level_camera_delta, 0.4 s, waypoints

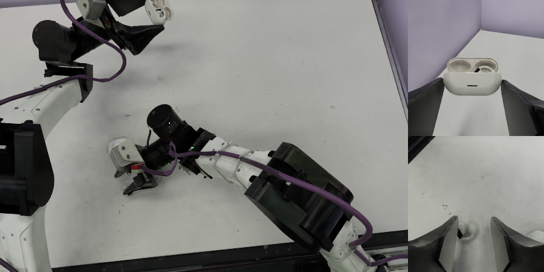R -182 727 97, -84 23 -50, -51 -1 86, 37. L -110 572 430, 88 -20 43, 44 1 -90, 68. Camera 771, 0 96 27, 100 0 0

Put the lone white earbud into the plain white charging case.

R511521493497494498501 L500499500500500500459
